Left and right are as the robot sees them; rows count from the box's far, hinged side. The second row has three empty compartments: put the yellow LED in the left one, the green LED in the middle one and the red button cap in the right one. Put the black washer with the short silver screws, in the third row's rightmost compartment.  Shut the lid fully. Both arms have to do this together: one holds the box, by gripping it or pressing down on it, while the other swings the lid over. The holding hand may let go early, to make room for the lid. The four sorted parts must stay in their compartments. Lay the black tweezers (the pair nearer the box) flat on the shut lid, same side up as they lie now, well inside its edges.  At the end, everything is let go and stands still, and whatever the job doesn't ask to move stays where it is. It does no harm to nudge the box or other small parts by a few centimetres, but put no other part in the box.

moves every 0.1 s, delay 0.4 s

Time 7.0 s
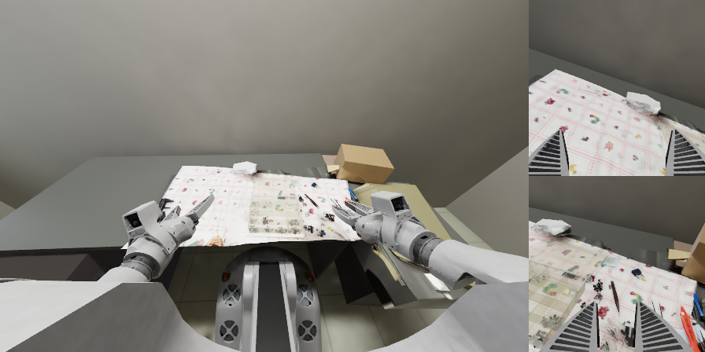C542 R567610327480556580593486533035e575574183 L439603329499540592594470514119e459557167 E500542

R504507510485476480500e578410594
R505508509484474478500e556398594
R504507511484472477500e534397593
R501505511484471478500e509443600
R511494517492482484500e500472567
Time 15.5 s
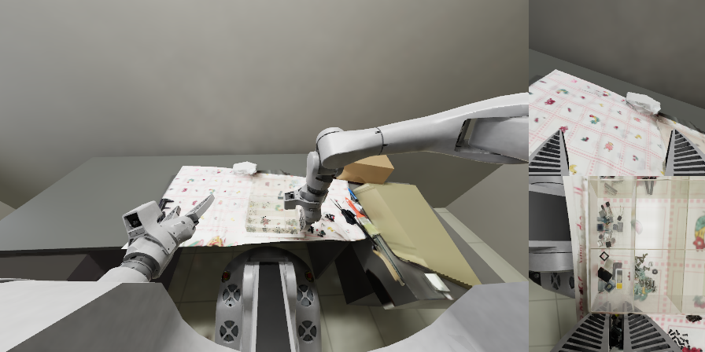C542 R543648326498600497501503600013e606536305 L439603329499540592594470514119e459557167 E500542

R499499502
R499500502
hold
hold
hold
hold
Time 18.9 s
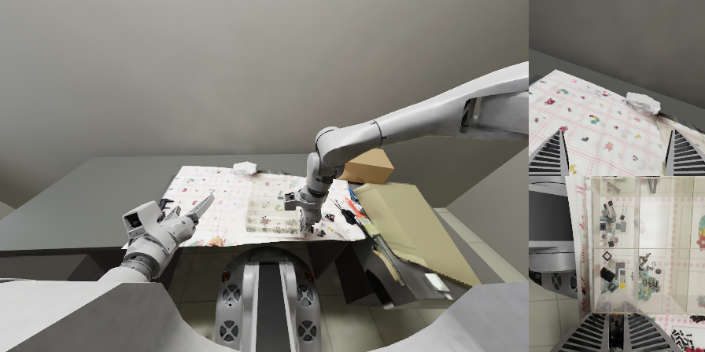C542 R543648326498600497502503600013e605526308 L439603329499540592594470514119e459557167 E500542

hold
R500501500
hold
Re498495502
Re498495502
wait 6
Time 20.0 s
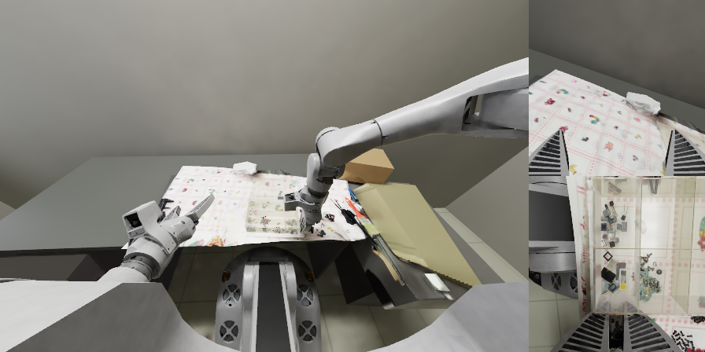C542 R543648326498600498501502600013e604525308 L439603329499540592594470514119e459557167 E500542

R499500499500500500495
R499501499500500500495
R499501500500500500495
R500501500499500500495e497495502
R500500500500500500495e498495502
R500500500500500500495
R500500500500500500509
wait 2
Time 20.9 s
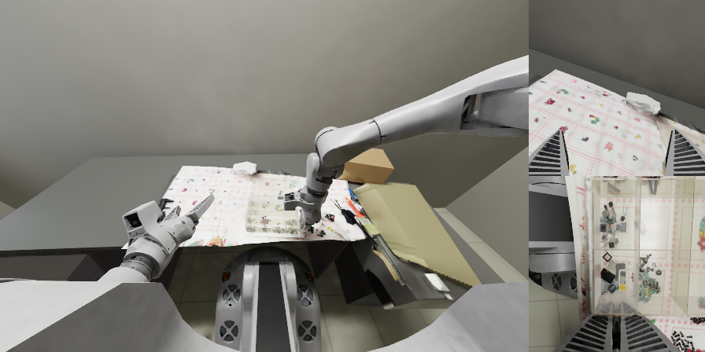C542 R543648326498600497502503600005e604524308 L439603329499540592594470514119e459557167 E500542

hold
R501489500
R501478500
R502466500
R502460502
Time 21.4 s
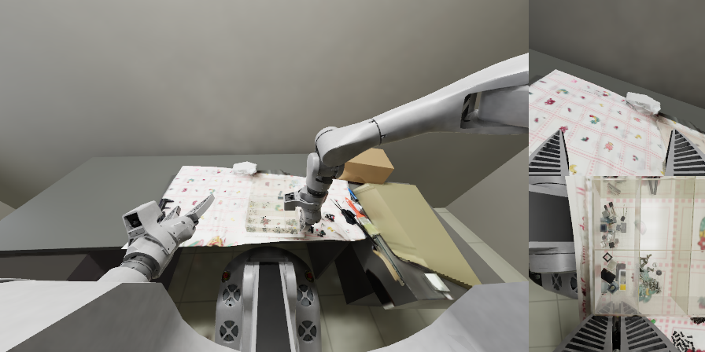C542 R543648326498600497502503600005e604523308 L439603329499540592594470514119e459557167 E500542

R503466503e502470497
R502474503e500472497
R500485504
R499494502
hold
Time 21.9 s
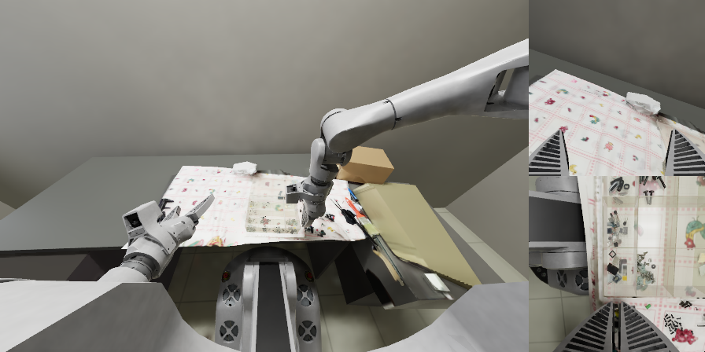C542 R544636325498600497502503600005e605516307 L439603329499540592594470514119e459557167 E500542

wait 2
R492498503500494500500
R484497508500488500500
R473495517501478500500
R466494522501472500500
R460494523501468500500
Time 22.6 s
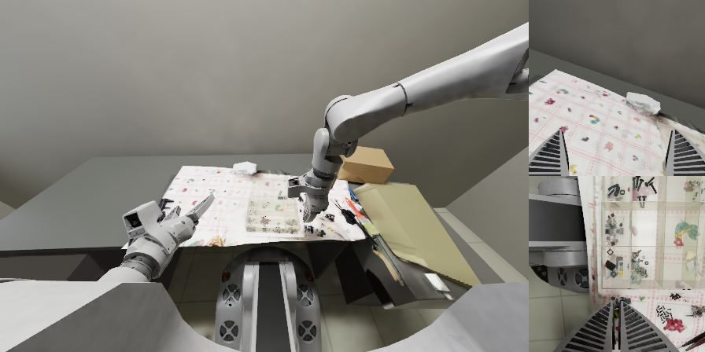C542 R544631326498600497500503600005e604509307 L439603329499540592594470514119e459557167 E500542

R459496524501467500500
R459499524500467500500
R459502524500467500500
R460505523500468500500e472515512
R461508519500469500500e473522511
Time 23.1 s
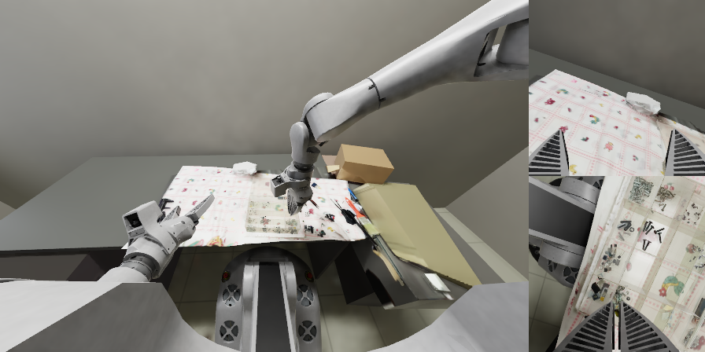C542 R529629335499600497458502591005e593503313 L439603329499540592594470514119e459557167 E500542

R468510513499475501500
R476511509499480501500
R485519506500489500500
R491528502500497500500
R496529500
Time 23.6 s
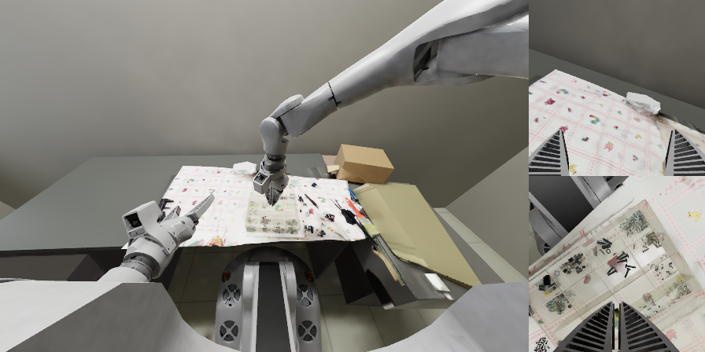C542 R510630348501600498417502555005e578506318 L439603329499540592594470514119e459557167 E500542

R500526500
R500515501
R500507501
R499502502
R500502502
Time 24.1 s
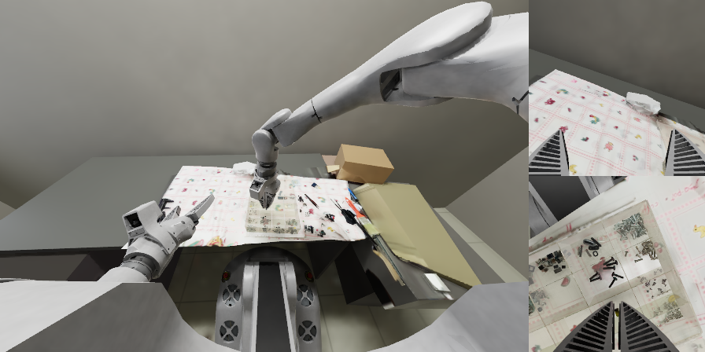C542 R505640351501600497410502544005e572514320 L439603329499540592594470514119e459557167 E500542

R500502502e502506500
R500501502
hold
hold
hold
R499499501500500500514
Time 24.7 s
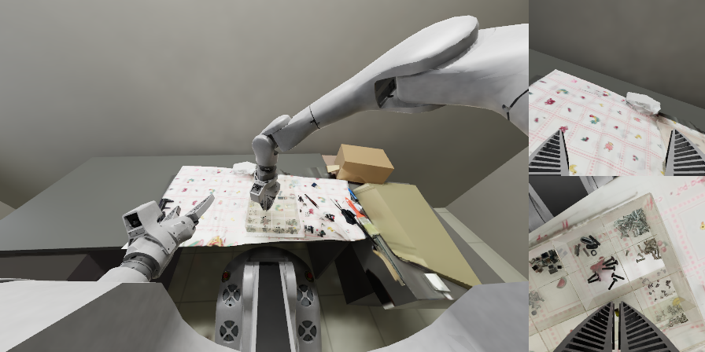C542 R505643351501600498410502544005e572517320 L439603329499540592594470514119e459557167 E500542

R500500501500500500510
R500500500500500500505
hold
hold
hold
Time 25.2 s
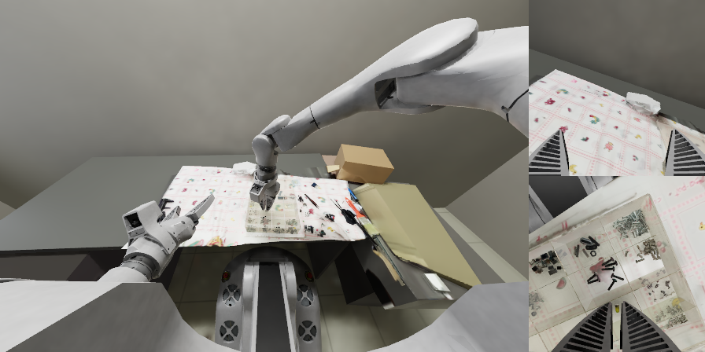C542 R505642351501600497410502544013e572517320 L439603329499540592594470514119e459557167 E500542

R500489500
R500478500
R502471500
R504471498
R512480493500508500500
R519489490500516500500
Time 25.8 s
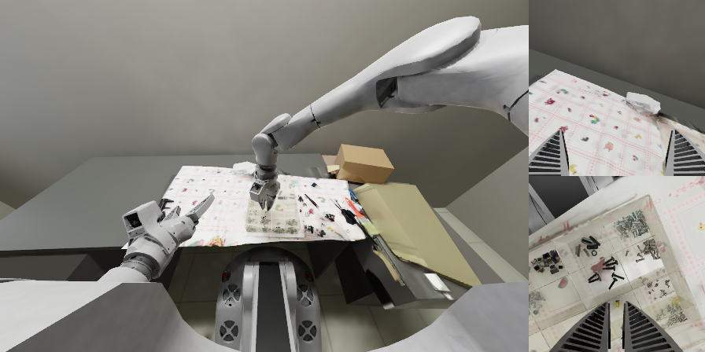C542 R505640351501600497410502544015e573516320 L439603329499540592594470514119e459557167 E500542

R531495485500523500500e532494492
R541497481500528500500e540497489
R545497477500531501500
R546497477501531500500
R547497477501531500500
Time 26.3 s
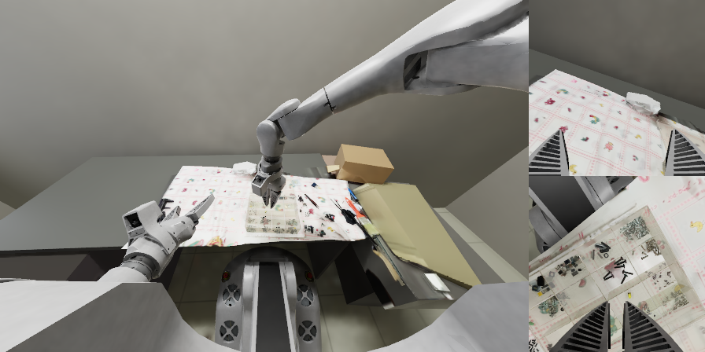C542 R511631347501600497417502556015e580509318 L439603329499540592594470514119e459557167 E500542

R547497477500531500500
R543503479500530500500
R538510480500528500500e533530479
R531520481499524500500e525535483
R526527482498522500500
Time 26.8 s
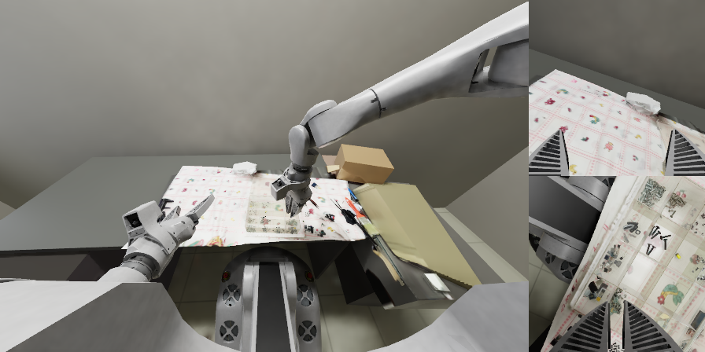C542 R533631334499600498457502590015e598511311 L439603329499540592594470514119e459557167 E500542

R516524487499514500500
R510521491499508499500
R504511494499503500500e499498501
R502505497e499492502
R498497504
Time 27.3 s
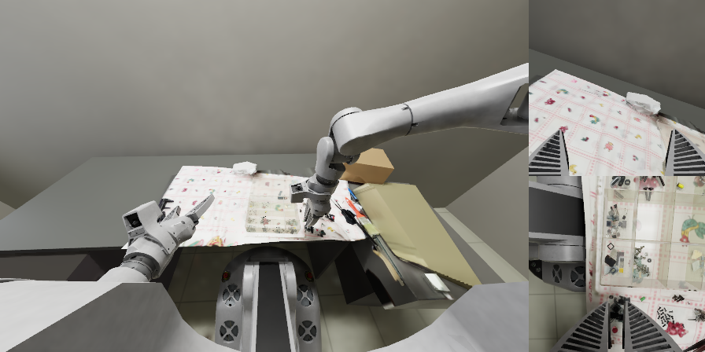C542 R547637326497600500498500600015e611522303 L439603329499540592594470514119e459557167 E500542

R498498504
R499499502
hold
hold
hold
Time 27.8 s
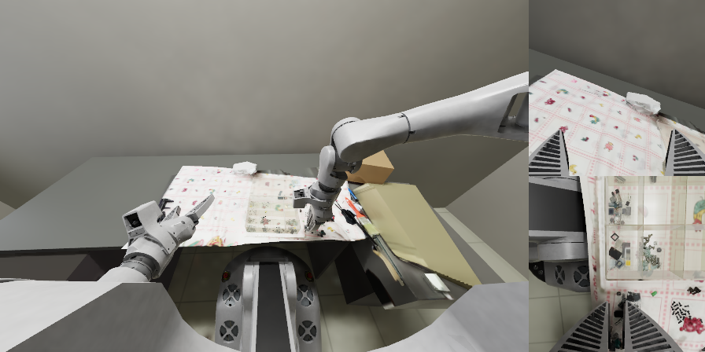C542 R549641324498600498503502600015e612524302 L439603329499540592594470514119e459557167 E500542

hold
R496505499499500500495
R491509499499500500495
R487511498
R487511498e485498512
R493508497e488491510
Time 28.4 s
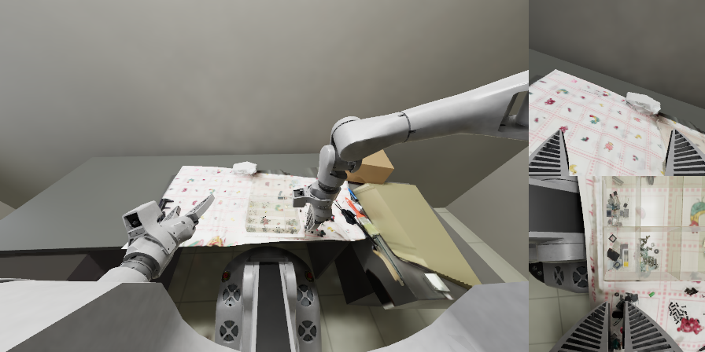C542 R549641324497600499503501600014e612524302 L439603329499540592594470514119e459557167 E500542

R494504503
R495505503
R497506500
R498505497e494493505
R499504498e494490505
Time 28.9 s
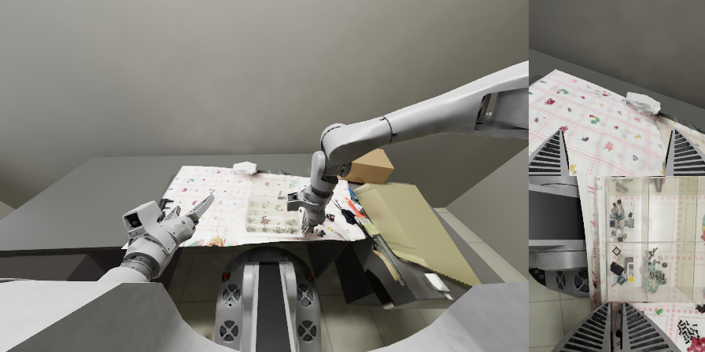C542 R544645324497600498503502600010e607524306 L439603329499540592594470514119e459557167 E500542

R498501504
R499501503
R500502500
R501503499
R502503499e497492502
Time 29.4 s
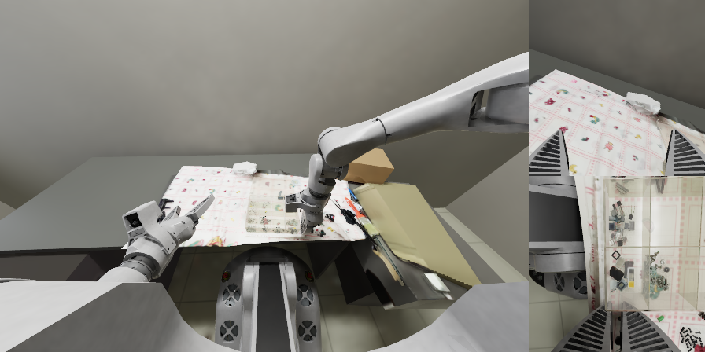C542 R543648324497600498503502600010e605522308 L439603329499540592594470514119e459557167 E500542

R503502499e498491502
R500500500
R500500500
hold
hold
hold
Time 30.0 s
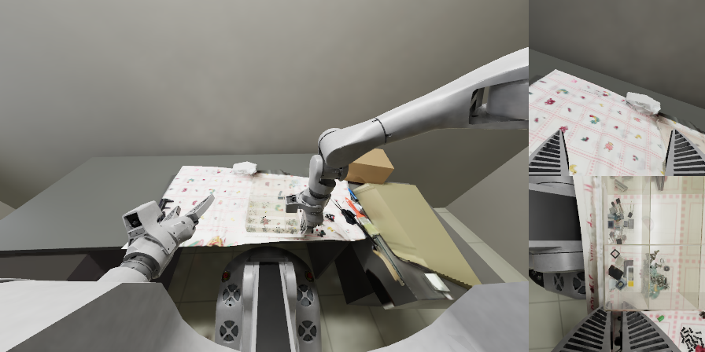C542 R544648324497600498503502600010e605521308 L439603329499540592594470514119e459557167 E500542

hold
hold
R500501500
hold
hold
hold
hold
hold
hold
R500500500
R500499500
hold
hold
R500500501
R500501501
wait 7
R500501499
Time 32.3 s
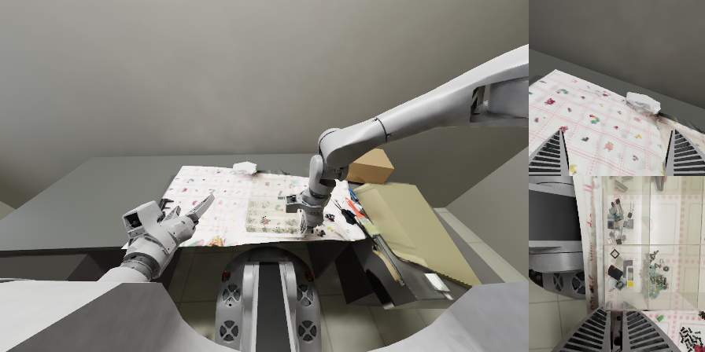C542 R544648324497600498503502600010e604520308 L439603329499540592594470514119e459557167 E500542

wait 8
R500500499
hold
hold
hold
R500501499
hold
hold
hold
hold
hold
hold
hold
R500500499
hold
hold
hold
R500501499
hold
hold
hold
hold
hold
hold
R500500499
R500499499
hold
hold
R501499499
hold
R502499499
R502499500
R502499500e499493501
R502499500e499493501
R502499501
hold
hold
hold
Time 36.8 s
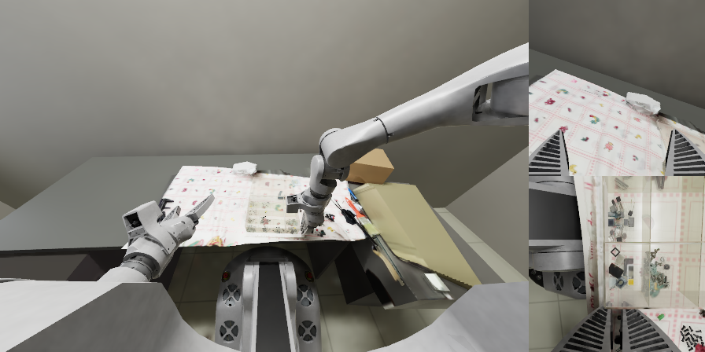C542 R545648323497600498503502600010e605519308 L439603329499540592594470514119e459557167 E500542

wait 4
R501500500
hold
hold
R501500501
R502500501
R502500501
R502500501
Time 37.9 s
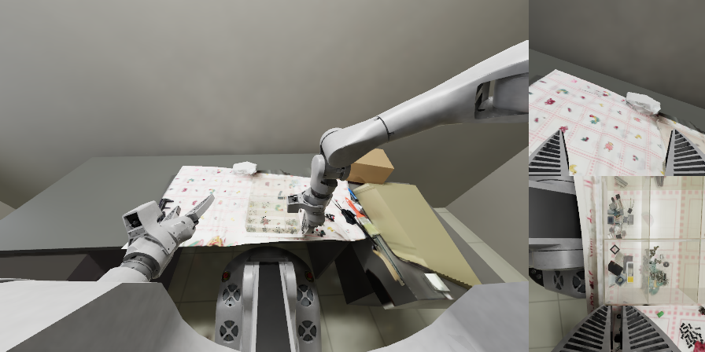C542 R545648324497600498503502600010e605518308 L439603329499540592594470514119e459557167 E500542

hold
hold
hold
hold
hold
hold
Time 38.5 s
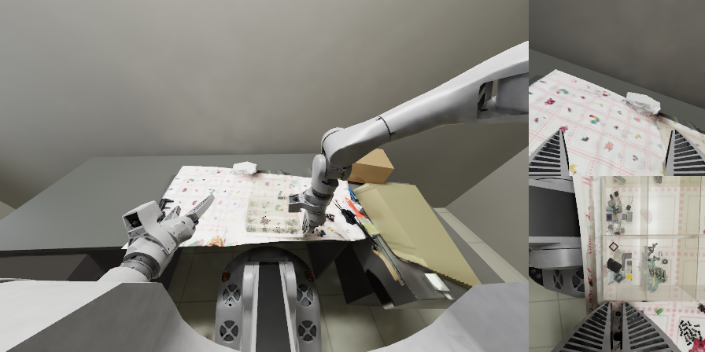C542 R546648324497600498503502600010e605518307 L439603329499540592594470514119e459557167 E500542

hold
hold
R499500500
R499501500
hold
hold
R500502500
R500502500
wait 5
R500500500500500500495
R500500500500500500495
R500500500500500500495
hold
hold
hold
R500500500500500500509
hold
hold
hold
R500491500500497500500
R500482500500493500500
R500474501500481500500
R500470502500472500500
R498468502500468500500
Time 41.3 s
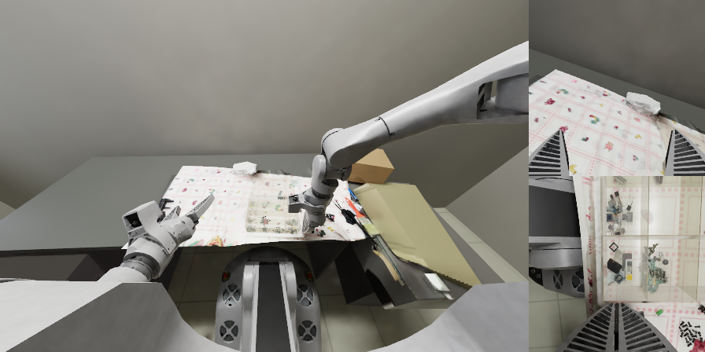C542 R546648324497600498502502600001e605516307 L439603329499540592594470514119e459557167 E500542

R496469504501467500500
R492475507501466500500e499473493
R488481510501466500500e497482497
R485490512500467500500
R483495518500467500500
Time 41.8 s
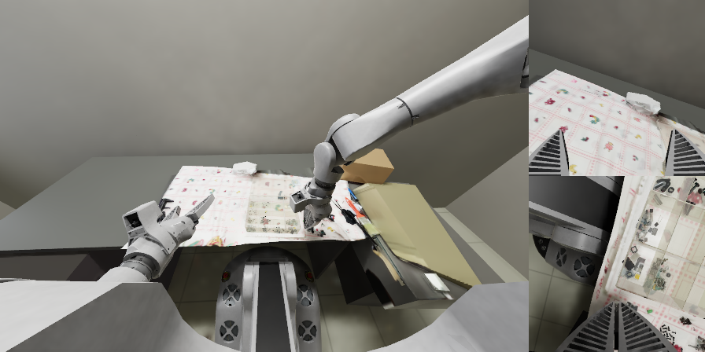C542 R546637325499600496463503593001e605504306 L439603329499540592594470514119e459557167 E500542

R482499519500468500500
R482501517500469499500
R486504511499474499500
R500500500500500500500
R500500500500500500500
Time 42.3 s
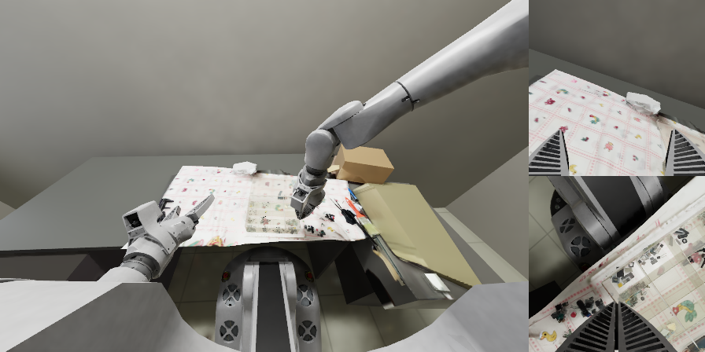C542 R538631333500600498417501555000e601496306 L439603329499540592594470514119e459557167 E500542

R499499502500496500500
R499500503500496500500
hold
hold
R505500499500507499514
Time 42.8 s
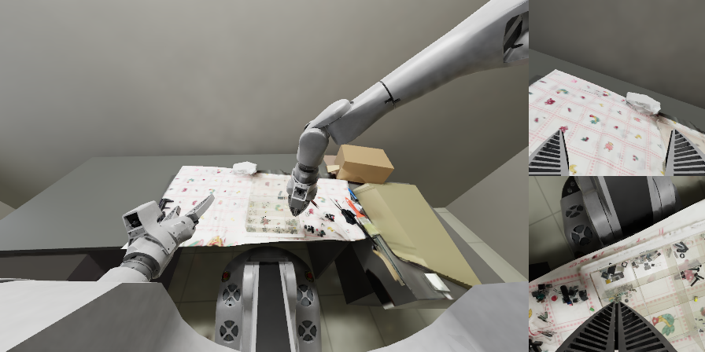C542 R534631337500600498406501535000e597496309 L439603329499540592594470514119e459557167 E500542

R509500498500515499512
R516500495500525500506
R520500494500530500500
R522499495500533500500
R522499495500533500500
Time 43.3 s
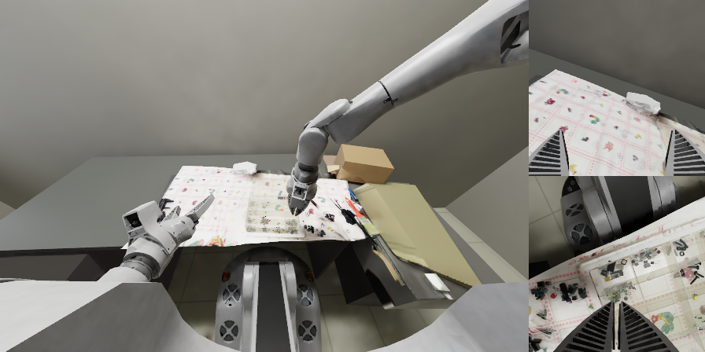C542 R535631337501600498408502539008e598496308 L439603329499540592594470514119e459557167 E500542

R522499496501533499500e522517489
R521499496501533499500e521521489
R523503490499534500500
R523503491499534500500
R519503493499529500500
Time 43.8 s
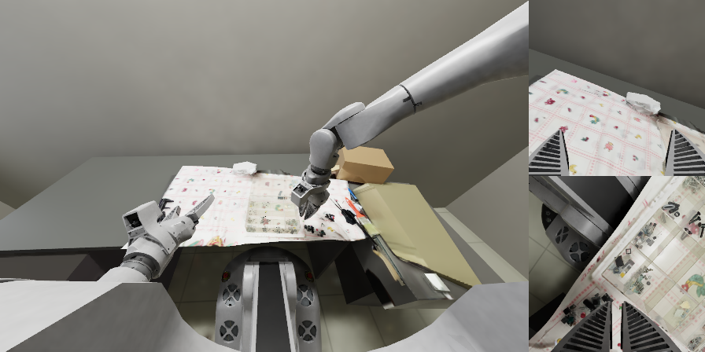C542 R545632333499600497440502580011e605499304 L439603329499540592594470514119e459557167 E500542

R516505493499524499500
R512512494499516499500
R511519496499509499500
R506522496499504500500
R502521497
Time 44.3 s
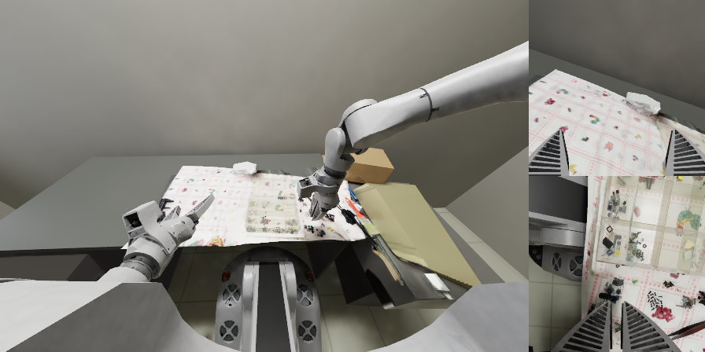C542 R553632330498600498491501600011e613509300 L439603329499540592594470514119e459557167 E500542

R500513497
R501505498
hold
hold
hold
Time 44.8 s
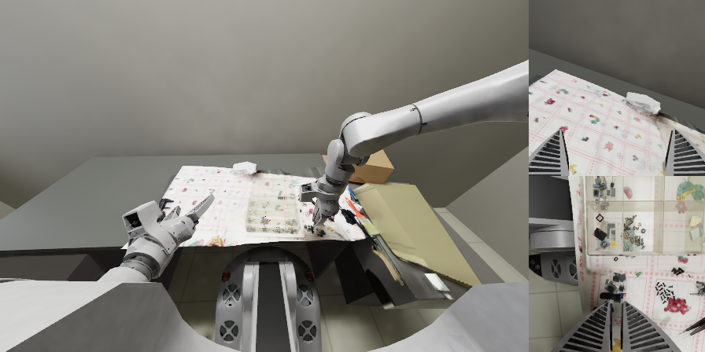C542 R556640328498600498503502600011e614516300 L439603329499540592594470514119e459557167 E500542

R493504500
R484507501
R479509499
R480510498
R480510498
R482508498
R488506497e487498510
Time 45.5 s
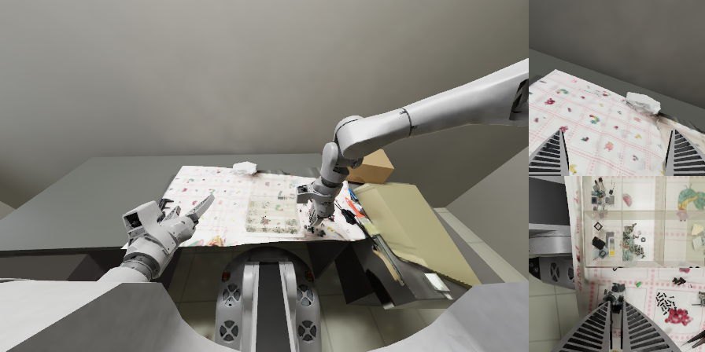C542 R552642329497600499503502600011e611518302 L439603329499540592594470514119e459557167 E500542

R492503498e490493507
R492499502
R491497502
R491498501
R495499500
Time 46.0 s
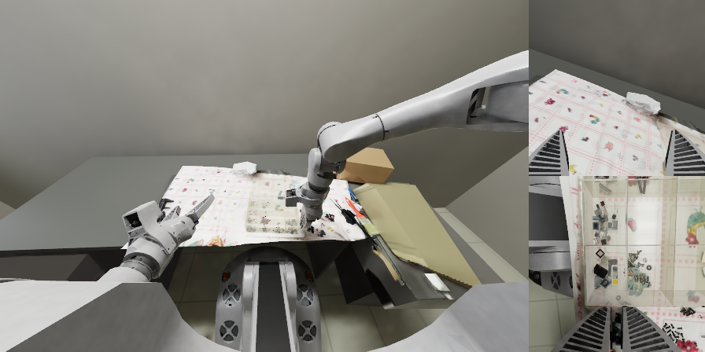C542 R544646328498600497503503600011e604522308 L439603329499540592594470514119e459557167 E500542

R498500499e497495502
R502500499e499493501
R504500501
R503499501
R501500501
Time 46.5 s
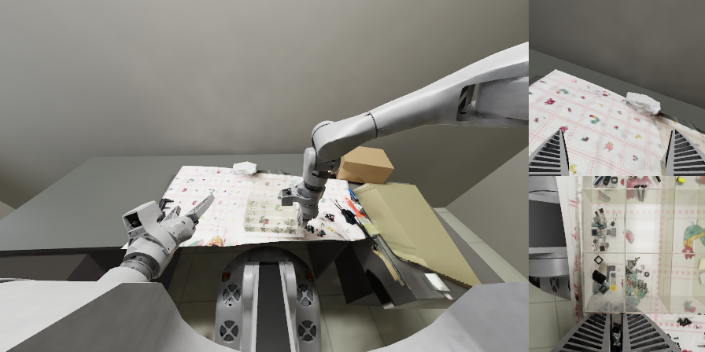C542 R541646329498600498502502600011e601521310 L439603329499540592594470514119e459557167 E500542

R500502500
R500503500
R500504500e498496502
R500504500e497495502
hold
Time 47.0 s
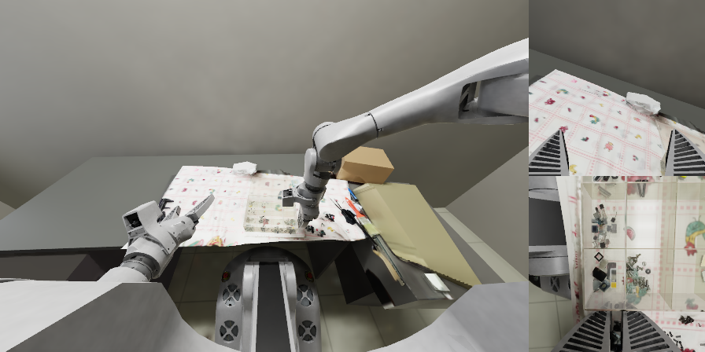C542 R542646329498600498503502600011e601519310 L439603329499540592594470514119e459557167 E500542

R500499501
R500500500
hold
hold
hold
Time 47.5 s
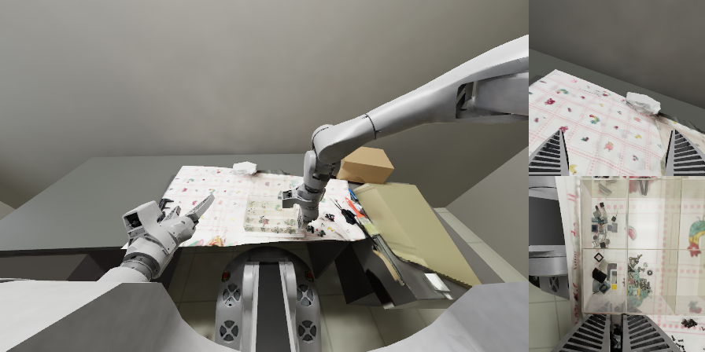C542 R542648329498600498502502600011e600519311 L439603329499540592594470514119e459557167 E500542

hold
hold
hold
hold
R500501501
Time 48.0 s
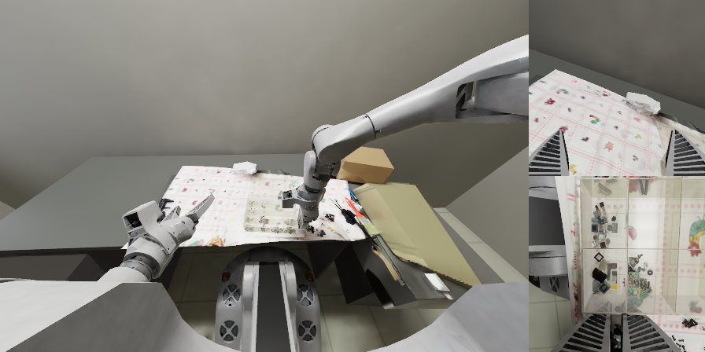C542 R542648329498600498502502600011e600519311 L439603329499540592594470514119e459557167 E500542

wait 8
R500501500
R500502500
R500501500
R501501499
R501501499
hold
hold
hold
R500501500500500500495
R500501500500500500495
R500500499500500500495
hold
hold
hold
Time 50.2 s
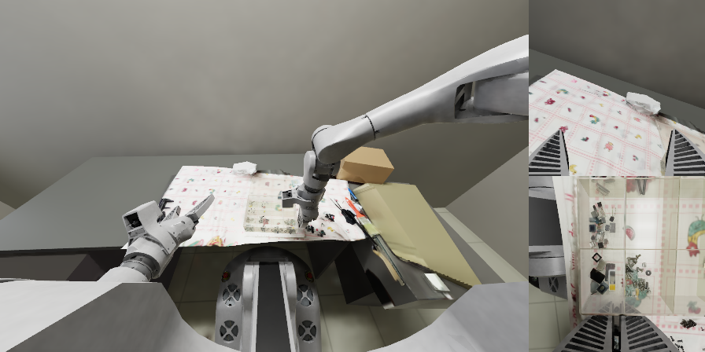C542 R541649329498600498503502600004e600519311 L439603329499540592594470514119e459557167 E500542

hold
R500500499500500500509
hold
hold
hold
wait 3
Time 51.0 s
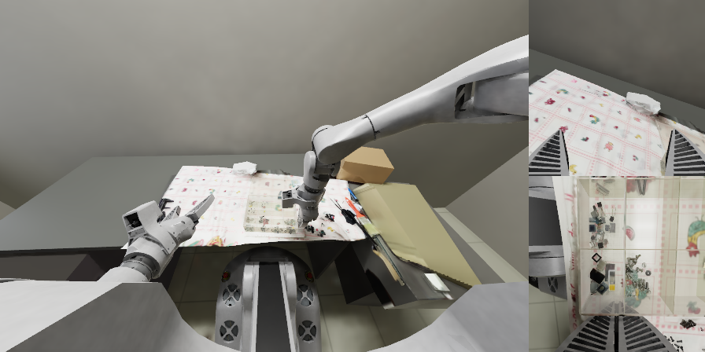C542 R541649329498600498502502600001e600518311 L439603329499540592594470514119e459557167 E500542

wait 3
R501488502
R501477504
R501463514
R500456519
R494463521
R488473520
R479488516
R472497512
R478513508
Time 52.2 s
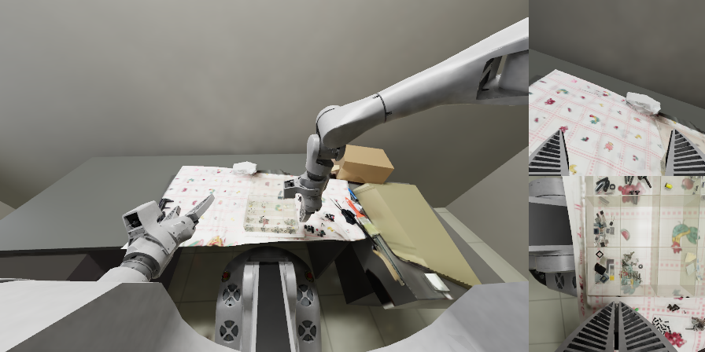C542 R542636331498600496503504600001e601511310 L439603329499540592594470514119e459557167 E500542

R488524504
R494525502
R497523502
R499513503
R499505503e497499501
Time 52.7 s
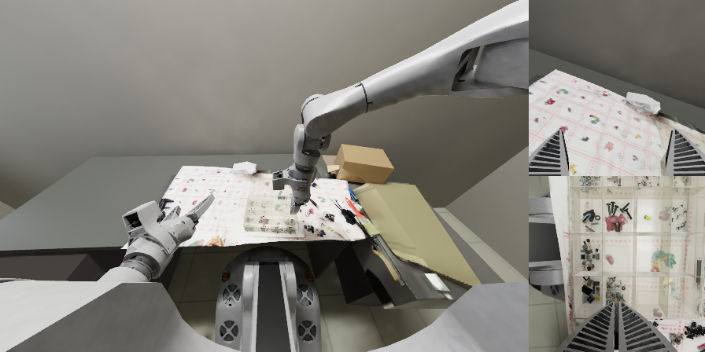C542 R533634336498600498503502600001e593510314 L439603329499540592594470514119e459557167 E500542

R499501504
R498498506
R498498505
R499498505
R499498504
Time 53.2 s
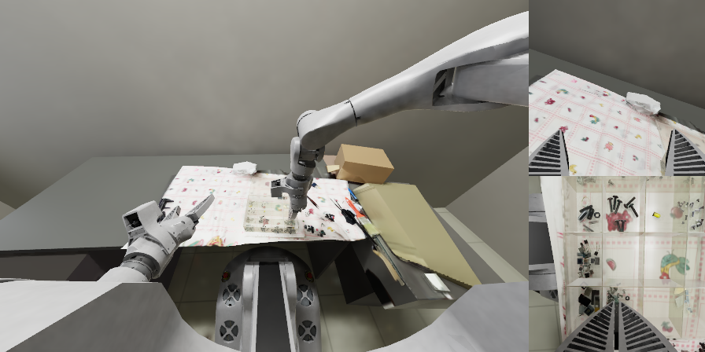C542 R532642335498600497503503600001e591515315 L439603329499540592594470514119e459557167 E500542

R499499503
hold
hold
hold
R500500500500500500514
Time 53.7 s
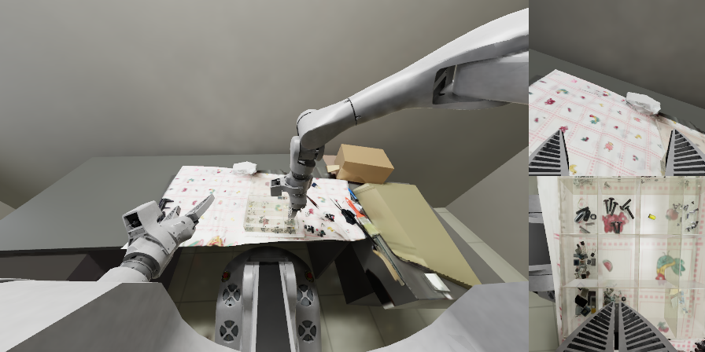C542 R531641336498600498503502600001e591515315 L439603329499540592594470514119e459557167 E500542

R500500500500500500508
hold
hold
hold
hold
hold
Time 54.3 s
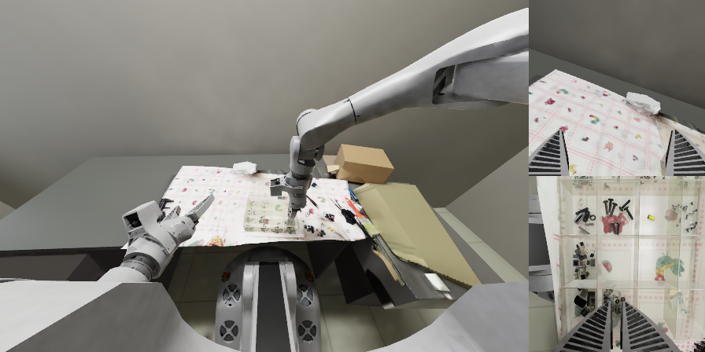C542 R531641336498600498503502600009e591514315 L439603329499540592594470514119e459557167 E500542

R500488500
R500475500
R507472499500499500500
R513475500500497500500
R525487502501494500500
R531497502501492500500
R527513499500492501500
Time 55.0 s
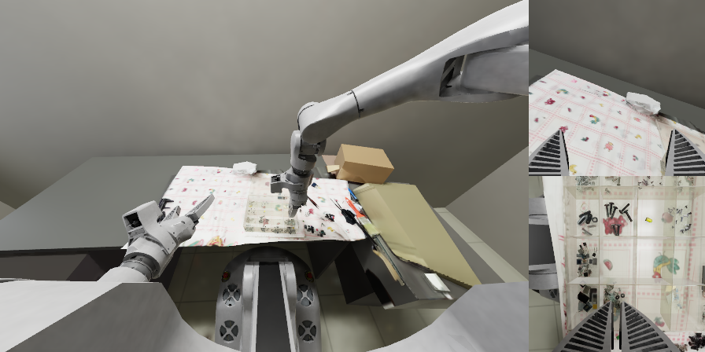C542 R532636336498600498502502600008e592511314 L439603329499540592594470514119e459557167 E500542

R521524500500491501500
R513529498500493501500
R506530495499496501500
R502524497
R501517498e501517501
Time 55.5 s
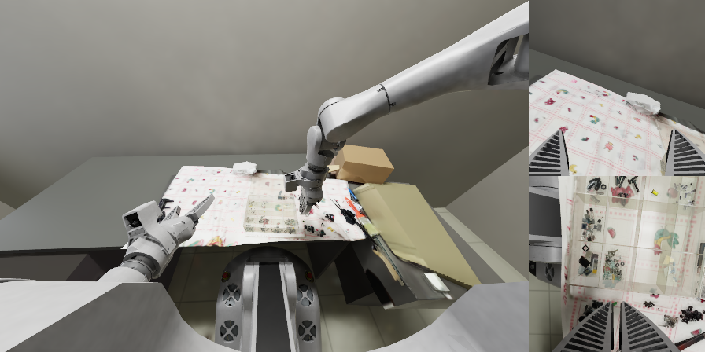C542 R544635338499600499491501600008e601506309 L439603329499540592594470514119e459557167 E500542

R500509499e501512501
R500505498
hold
hold
hold
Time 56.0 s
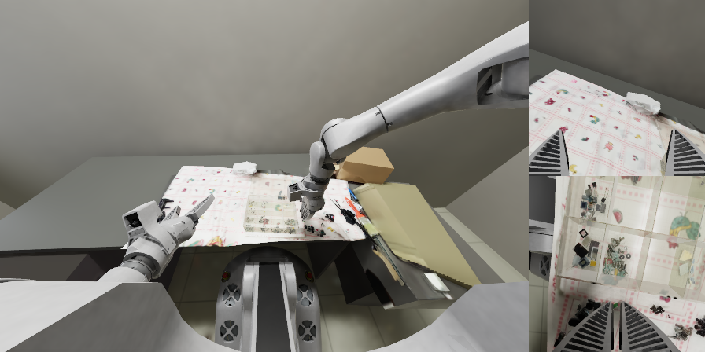C542 R547645337498600498485501599008e603512309 L439603329499540592594470514119e459557167 E500542

hold
hold
hold
hold
R500500500500500500508
R500500500500500500508
